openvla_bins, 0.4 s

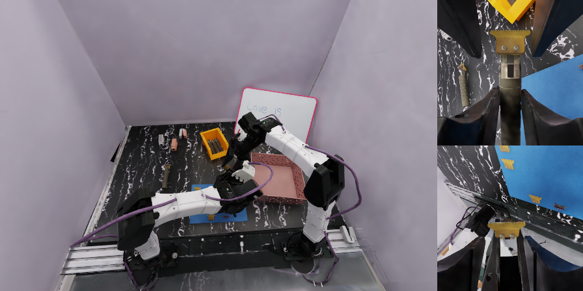R 45 87 752, -59 57 57, 80 49 34, 45. L 16 141 745, -12 -44 89, 78 51 36, 22. Camera 826, 1 -64 -76

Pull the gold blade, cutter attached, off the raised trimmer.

127 128 128 128 128 128 130 128 128 128 128 128 128 1
